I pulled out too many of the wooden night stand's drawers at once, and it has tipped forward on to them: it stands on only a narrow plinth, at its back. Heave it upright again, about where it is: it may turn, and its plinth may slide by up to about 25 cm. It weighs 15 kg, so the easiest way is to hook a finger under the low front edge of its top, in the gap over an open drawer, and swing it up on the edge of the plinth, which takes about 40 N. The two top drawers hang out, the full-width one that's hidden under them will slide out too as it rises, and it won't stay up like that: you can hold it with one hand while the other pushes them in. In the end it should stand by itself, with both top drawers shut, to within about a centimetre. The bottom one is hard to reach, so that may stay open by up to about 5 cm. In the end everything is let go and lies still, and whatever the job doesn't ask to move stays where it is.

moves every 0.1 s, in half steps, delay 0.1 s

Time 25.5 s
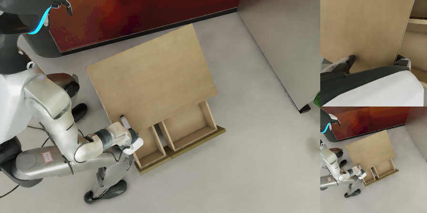C564 R469762356477537590538588473089e445687307 L403701441501596474553522582098e352642397

R515456556526498497500 L501498527500492492500
R515456556526498497500 L501500520500494492500
R515456556526498497500 L505498517500496492500
R515456556526500497500 L507498513500496492500
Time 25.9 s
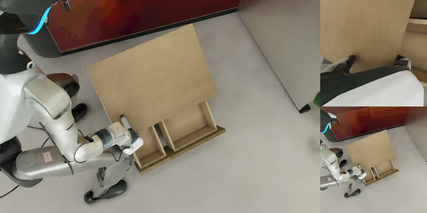C564 R469762356477537590538588473089e445687307 L401702446503597475547521586098e353643398

R516456554526500497500 L509496512500498492500
R517456556526500497500 L509498512500498492500
R515456556526498497500 L507496513500498492500
R515456556526498497500 L512496505500500492500
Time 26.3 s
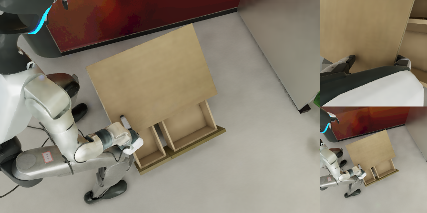C564 R469762356477537590538588473089e445687307 L399702449505597475544520587098e353643398

R515456556526498497500 L515496500500502492500
R515456556526500497500 L518494497500504492500
R515456556526500497500 L518494497500504492500
R517456556526498497500 L518494497500504494500
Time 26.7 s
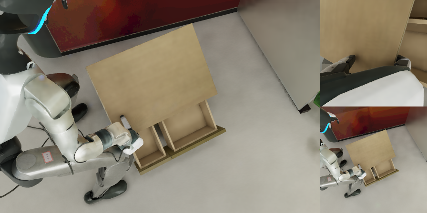C564 R469762356477537590538588473089e445687307 L399703450505597475543520588098e354643398

R515456556526498497500 L518494497500504494500
R514456554526500497500 L514494498500504494500
R515456556526500497500 L510496497
R517456556526500497500 L504498499
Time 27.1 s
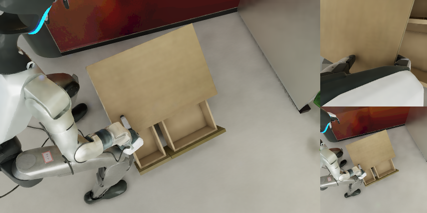C564 R469762356477537590538588474089e445687307 L401702449507597475545519587098e354644398

R515456556526498497500
R515456556526500497500
R515456556526500497500
R517456556526500497500
R523452558528498495500
R530448560527498493500
R535444561529500491500
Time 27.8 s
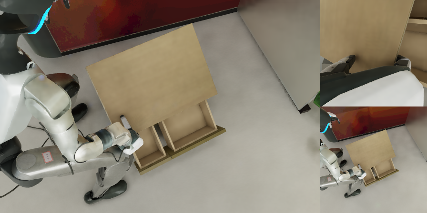C564 R469762356477537590538589474089e445687307 L401702449508597475545518587099e353644398

R541440564529500486500
R537432569530500488500
R531426572532500488500
R528420575532498488500
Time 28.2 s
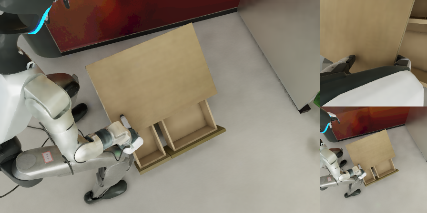C564 R468761356477537590538589474089e445687307 L401702449508597475545518587099e353644398

R526418578532498488500
R525418578532498488500
R523416579534500489500
R521416581534498489500
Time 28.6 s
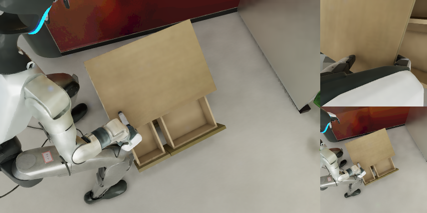C564 R467757359476536590539589475089e444687306 L401702449508597475545518587099e353644398

R519416582534498489500
R517416580534498489500
R515412583536498488500
R513412583536498488500
